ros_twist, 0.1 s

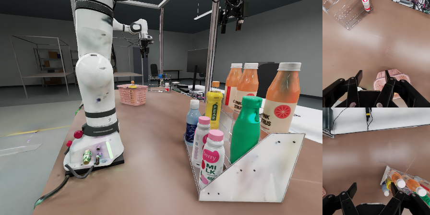R 602 -539 522, 9 6 -99, -5 -100 -6, 87. L 475 471 451, 3 3 -100, 34 -94 -2, 62. Camera 19 -1100 377, 37 88 -29, 92 -38 0

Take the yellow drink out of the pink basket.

right_twist: {linear: {x: 0.000, y: 0.000, z: 0.000}, angular: {x: 0.00, y: 0.00, z: 0.00}}
right_gripper: {position: 0.087}
left_twist: {linear: {x: -0.168, y: -0.178, z: -0.109}, angular: {x: 0.03, y: -0.05, z: 0.16}}
left_gripper: {position: 0.062}
